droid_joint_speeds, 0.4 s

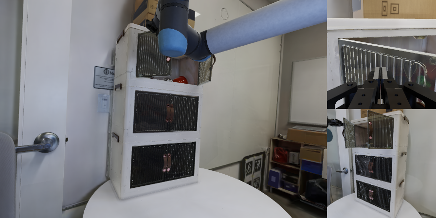R joints -163 -66 73 -187 -130 0, 728 194 749, 92 -39 -1, -39 -92 0, 1. Camera 148 546 456, 83 -56 -2, -56 -83 6

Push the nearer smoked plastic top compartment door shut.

[-0.14, -0.02, 0.03, -0.03, 0.27, -0.01, 1.00]
